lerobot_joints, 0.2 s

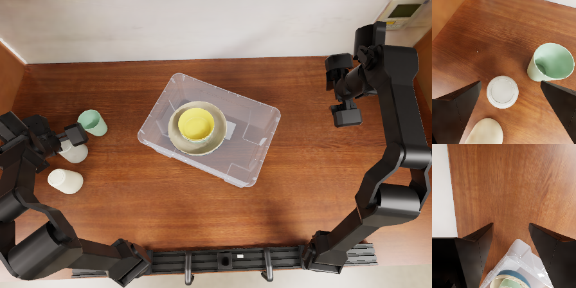R joints -9 111 109 -72 0 77, 424 -313 215, 29 -5 -96, -96 -8 -28, 50. L joints 39 101 66 -19 10 14, 362 505 116, 55 23 -80, 37 -93 -1, 85. Camera 66 28 794, 36 -1 -93, -3 -100 0
{"right_j1.pos": -8.7, "right_j2.pos": 111.0, "right_j3.pos": 109.5, "right_j4.pos": -71.8, "right_j5.pos": 0.3, "right_j6.pos": 77.0, "right_grip.pos": 58, "left_j1.pos": 39.4, "left_j2.pos": 101.3, "left_j3.pos": 66.1, "left_j4.pos": -19.4, "left_j5.pos": 10.3, "left_j6.pos": 14.5, "left_grip.pos": 99}

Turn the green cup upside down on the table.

{"right_j1.pos": -8.7, "right_j2.pos": 111.0, "right_j3.pos": 109.5, "right_j4.pos": -71.8, "right_j5.pos": 0.3, "right_j6.pos": 77.0, "right_grip.pos": 57, "left_j1.pos": 30.4, "left_j2.pos": 99.2, "left_j3.pos": 64.4, "left_j4.pos": -16.5, "left_j5.pos": 2.7, "left_j6.pos": 2.8, "left_grip.pos": 99}
